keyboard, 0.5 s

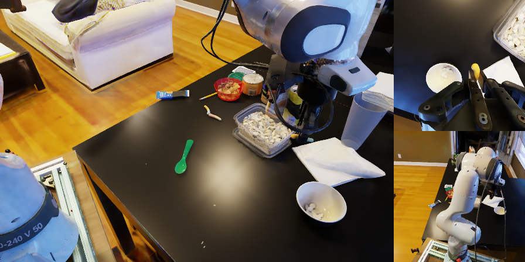R 243 425 457, 2 100 1, 30 -1 95, 11. Camera 623, -1 67 75, 100 1 0

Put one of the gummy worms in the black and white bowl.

> d10 f47 s65 x11
